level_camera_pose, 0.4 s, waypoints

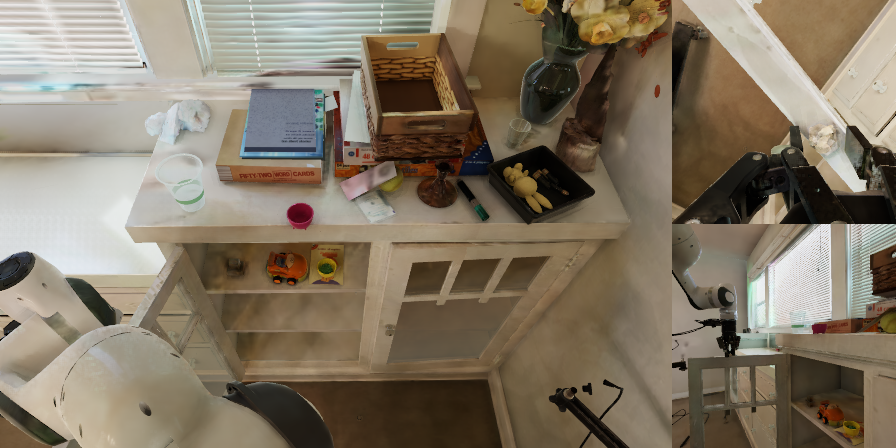R -455 852 316, -1 100 1, -57 -1 82, 38. Camera 1143, 0 79 61, 100 0 0
R386713329499600501443499582038

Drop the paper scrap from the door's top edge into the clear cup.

R387713329500600500443500582000
